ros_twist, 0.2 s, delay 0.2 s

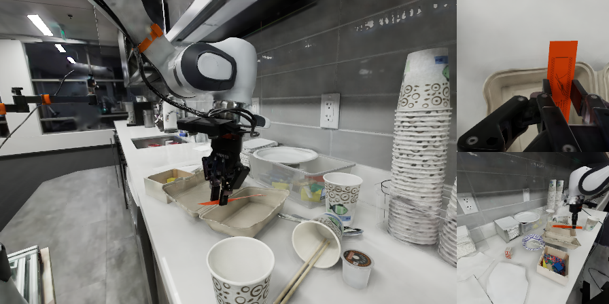R 426 -127 94, -23 0 -97, -6 100 2, 27. Camera 133 -511 316, 63 74 -23, 76 -65 -4

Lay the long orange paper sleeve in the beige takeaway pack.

twist: {linear: {x: -0.002, y: 0.001, z: -0.010}, angular: {x: 0.00, y: 0.00, z: 0.00}}
gripper: {position: 0.000}
